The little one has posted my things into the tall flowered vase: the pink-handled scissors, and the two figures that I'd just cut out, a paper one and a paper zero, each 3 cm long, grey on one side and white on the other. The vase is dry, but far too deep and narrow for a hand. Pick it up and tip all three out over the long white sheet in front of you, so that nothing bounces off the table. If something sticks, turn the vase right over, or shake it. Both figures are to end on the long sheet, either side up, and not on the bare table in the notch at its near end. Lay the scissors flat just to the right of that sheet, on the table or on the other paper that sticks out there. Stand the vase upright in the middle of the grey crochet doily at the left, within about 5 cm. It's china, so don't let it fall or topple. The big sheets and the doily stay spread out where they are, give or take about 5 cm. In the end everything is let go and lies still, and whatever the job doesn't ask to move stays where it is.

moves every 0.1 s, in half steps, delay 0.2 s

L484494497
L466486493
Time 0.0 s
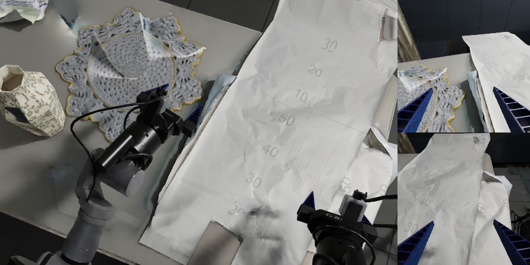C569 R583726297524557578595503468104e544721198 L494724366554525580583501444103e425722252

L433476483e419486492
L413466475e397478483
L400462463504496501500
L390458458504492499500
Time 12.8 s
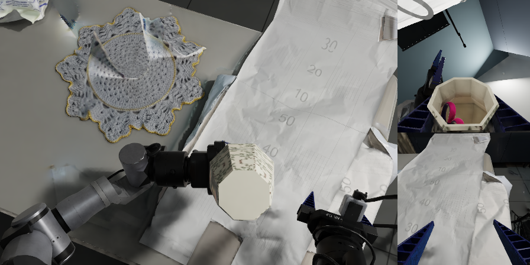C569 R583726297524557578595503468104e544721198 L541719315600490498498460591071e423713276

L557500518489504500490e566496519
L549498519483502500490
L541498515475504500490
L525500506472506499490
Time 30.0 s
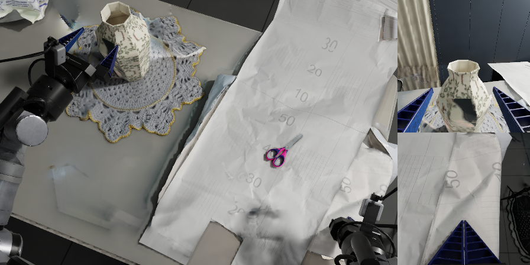C569 R601755291522578558593501462013e593687193 L443699393550500586586498450102e392703268

R431442577494518508518
R421456585493524509510
R413470592493526509509
R419482590491528510505e427514642
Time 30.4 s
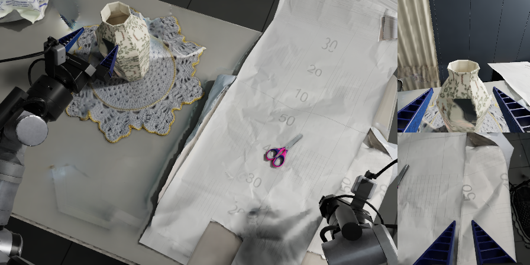C569 R587745306526583549585505447035e587690213 L443699393550500586586498450102e392703268

R417494590491526511505e413500634
R419500590491528511500
R428508578491526510500
R437514569492524507500
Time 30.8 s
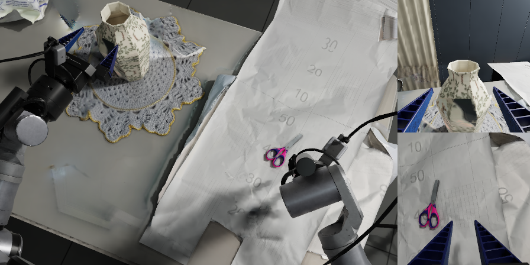C569 R572744323528587540573507432040e574690236 L443699393550500586586498450102e392703268

R460516548493518505500
R473512531495510504500
R491508511497506503500
hold
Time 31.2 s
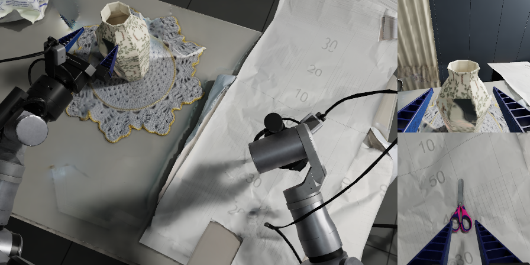C569 R561746335528590532564507423040e559684251 L443699393550500586586498450102e392703268

hold
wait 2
R504514505
R508528510499500498500
R513546512
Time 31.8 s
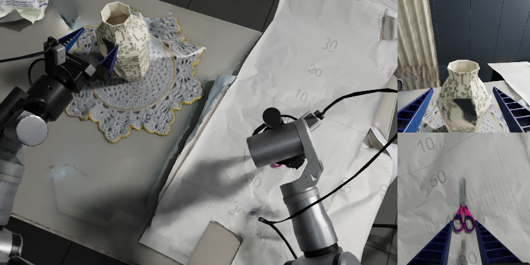C569 R562748336528590532563508423040e556683253 L443699393550500586586498450102e392703268

R516556516
R515546507
R510528503
R506518506
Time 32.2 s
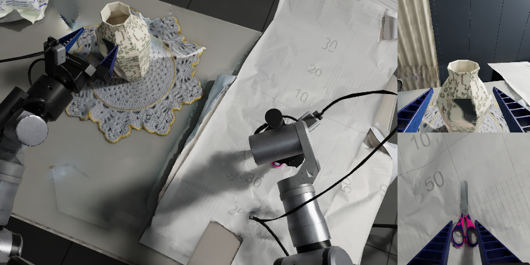C569 R564757338528590532563507423040e552682255 L443699393550500586586498450102e392703268

R506516504
R503510501500500500460
R500502500500500500460
R497502499500500500475e503492503
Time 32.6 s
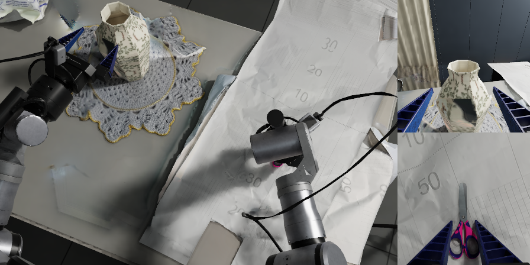C569 R565760339529590532563507423025e550681256 L443699393550500586586498450102e392703268

R497502499498500501482
R502502499499498498482
R501502497500500500482
hold
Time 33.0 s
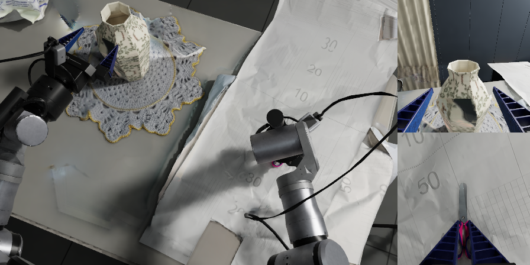C569 R565760339529590532563507423018e551680256 L443699393550500586586498450102e392703268

hold
hold
hold
hold
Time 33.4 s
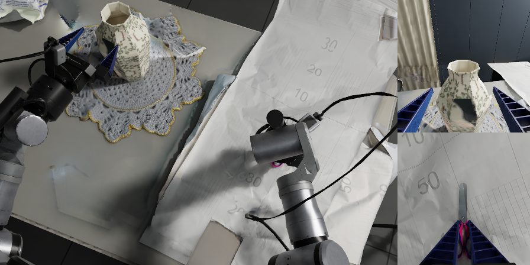C569 R565760339529590532563507423018e551680256 L443699393550500586586498450102e392703268

R501482497
R502464495497500499490
R502454499
R499454503
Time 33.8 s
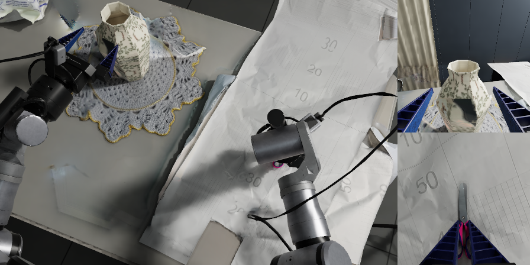C569 R566757338529591530563505422018e553680255 L443699393550500586586498450102e392703268

R499472504
R498490505
R499496504
R499496504
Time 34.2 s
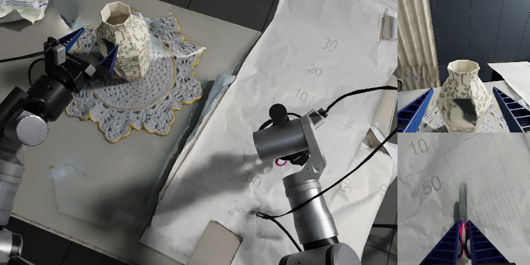C569 R566752338529591530563506423018e555679255 L443699393550500586586498450102e392703268

R498496505
R498494505
R497496503
hold
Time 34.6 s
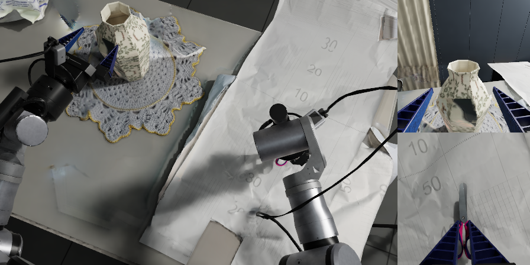C569 R566751338529591531563506423018e555679255 L443699393551500586586498450102e392703268

hold
hold
R512494487503496501490
R522488473503494501490
R540484446500490500490
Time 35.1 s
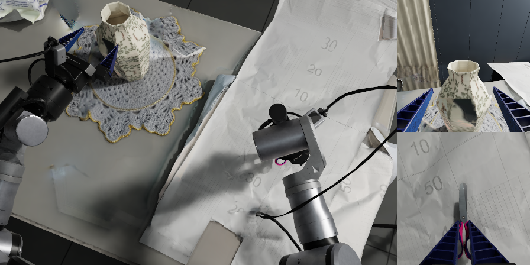C569 R566750337528590532564507424018e559680252 L443699393551500586586498450102e392703268

R548474430501486502490
R565474414500484500490
R567476407500482500490
R570488402500482500490
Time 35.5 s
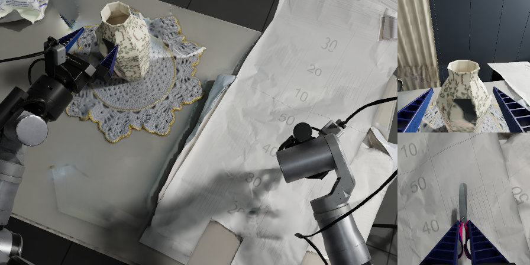C569 R578745323525590534571507430018e575684239 L443699393551500586586498450102e392703268

R571494401500480500490
R570516402501482502490
R570532404500484500490
R553556422498488501490
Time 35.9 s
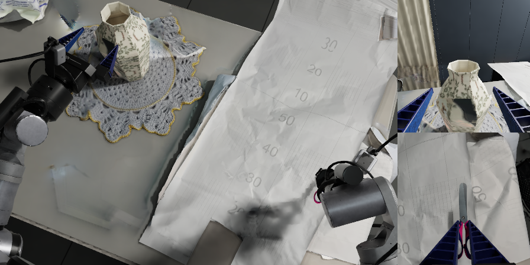C569 R595745301520590538581507442018e590686215 L443699393551500586586498450102e392703268

R538568444500492500490e499524437
R520562466e489528463
R509548482
R501530496
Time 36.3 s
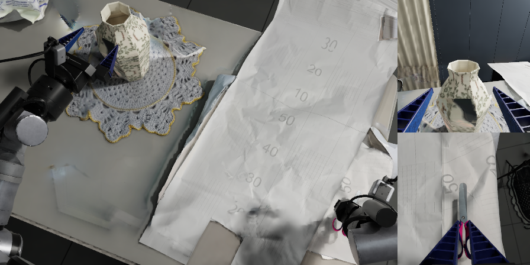C569 R602756291518590540584507446018e593688203 L443699393551500586586498450102e392703268

R499528492
R501518496
R499510496
R499504498
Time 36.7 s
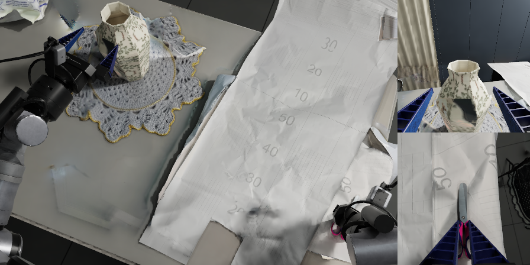C569 R603760291518590539584507446018e592690202 L443699393551500586586498450102e392703268

R497504497
R497504497
R499504496
R499502498
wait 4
R499502498498498501524
R499502498496498501524
R500490494498500501518
R498478488
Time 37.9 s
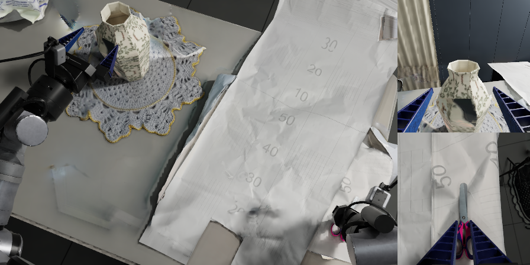C569 R602760290517591539585507447039e592689201 L443699393551500586586498450102e392703268

R494454483
R490436482
R492434482
R490436482
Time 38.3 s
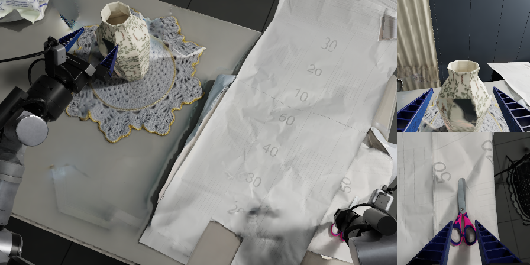C569 R601751285517591537584507446040e594686198 L443699393551500586586498450102e392703268

R493450486
R495464493
R497482499
R501492502
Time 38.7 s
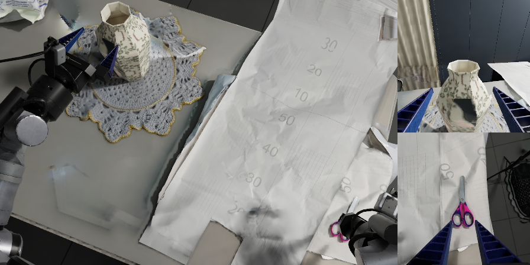C569 R599743282517591538584507447040e596682196 L443699393551500586586498450102e392703268

R501494504
R501494504
R501494504
R501494504
R499496504
hold
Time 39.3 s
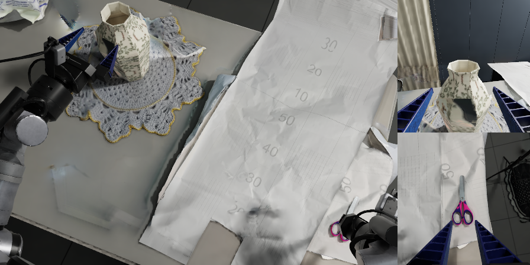C569 R599743282517591538584507447040e597682195 L443699393551500586586498450102e392703268

hold
hold
hold
hold
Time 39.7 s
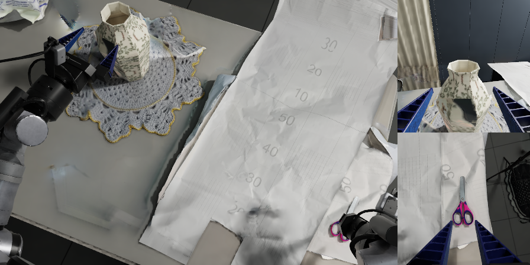C569 R599742283517591538584507447040e597681195 L443699393551500586586498450102e392703268

hold
hold
hold
hold
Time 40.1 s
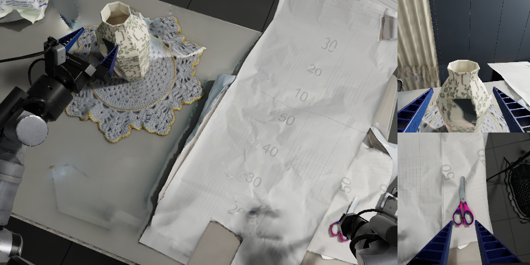C569 R599742283517591538584507447040e597681195 L443699393551500586586498450102e392703268

hold
hold
hold
hold
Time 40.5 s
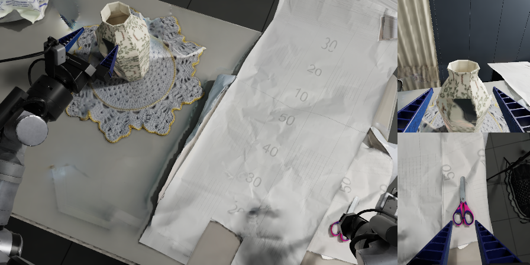C569 R599742283517591538584507447040e597681195 L443699393551500586586498450102e392703268

done
